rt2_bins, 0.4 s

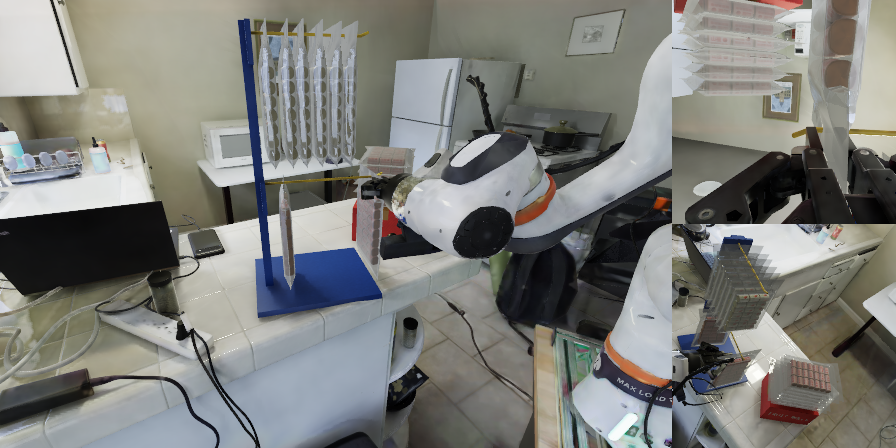R 519 35 256, 69 -71 -13, 72 70 -2, 16. Camera 264 652 466, 46 -78 -42, -86 -51 0

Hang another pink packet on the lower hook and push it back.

0 128 128 127 120 120 128 212
